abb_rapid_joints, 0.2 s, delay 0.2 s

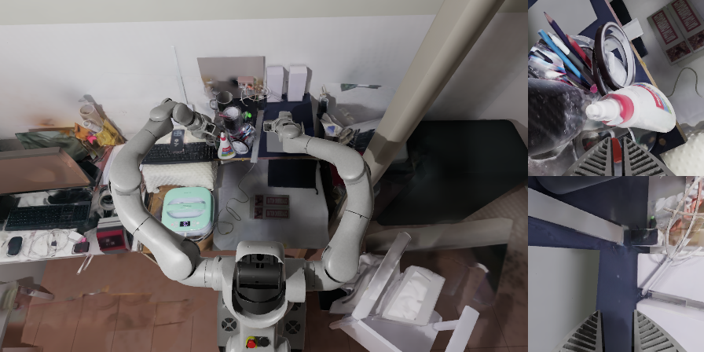R joints 64 -22 -124 -88 46 -46 9, 793 -73 459, 77 5 -64, 63 8 77, 28. L joints -76 50 134 -79 -32 -11 -56, 661 226 473, 33 -31 -89, -82 37 -44, 9. Camera -183 -16 1597, 49 1 -87, 3 -100 0
T_ROB_R: MoveAbsJ [63.9,-21.6,-123.6,-88.1,46.0,-45.9,9.4], vmax, fine, tool0;
T_ROB_R: g_MoveTo 28.3;
T_ROB_L: MoveAbsJ [-76.3,49.7,134.5,-78.8,-31.5,-10.8,-55.7], vmax, fine, tool0;
T_ROB_L: g_MoveTo 8.8;

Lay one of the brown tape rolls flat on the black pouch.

T_ROB_R: g_MoveTo 29.9;
T_ROB_L: MoveAbsJ [-75.9,49.3,134.3,-78.4,-31.6,-10.8,-55.6], vmax, fine, tool0;
T_ROB_L: g_MoveTo 19.1;
